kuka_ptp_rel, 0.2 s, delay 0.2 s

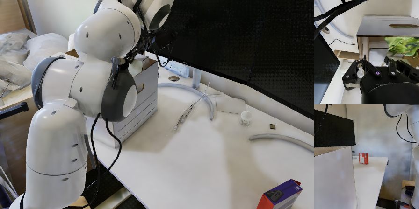R joints 21 18 15 -76 21 101 -77, 512 463 276, -15 42 -90, -94 -34 0, 66. Camera 18 -353 734, 48 64 -59, 80 -60 0

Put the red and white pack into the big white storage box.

PTP_REL {A1 -3.07, A2 -4.46, A3 -2.14, A4 -3.02, A5 1.32, A6 -0.63, A7 1.32}
GRIP(88.1)
